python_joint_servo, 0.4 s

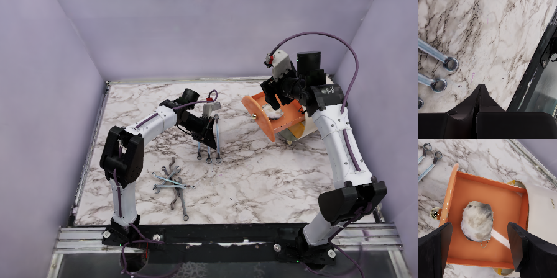R joints 14 96 109 -49 -14 -29, 434 -167 317, 69 44 -57, 66 -71 25, 67. L joints -23 114 88 -41 48 -2, 338 29 113, -4 -78 -63, -51 -52 68, 0. Camera -150 -16 954, 52 7 -85, 9 -100 -3
right.servo_j([0.247, 1.677, 1.902, -0.852, -0.252, -0.502])
right.gripper.move(0.067)
left.servo_j([-0.395, 1.995, 1.544, -0.709, 0.832, -0.031])
left.gripper.move(0.000)

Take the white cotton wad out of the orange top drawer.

right.servo_j([0.146, 1.818, 2.053, -0.970, -0.413, -0.302])
right.gripper.move(0.071)
left.servo_j([-0.366, 1.856, 1.533, -1.249, 0.513, 0.823])
